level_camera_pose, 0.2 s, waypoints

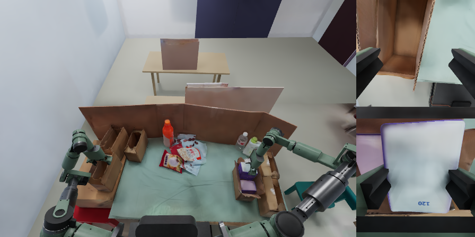R 469 1055 485, 0 100 0, 10 0 99, 59. L -491 984 486, 0 100 1, 100 -1 4, 75. Camera 1254, 0 75 67, 100 1 0
R617764371500600500510500599059 L377746372500600501600499504075

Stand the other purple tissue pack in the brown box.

R617767371500600500511500599018 L378746371
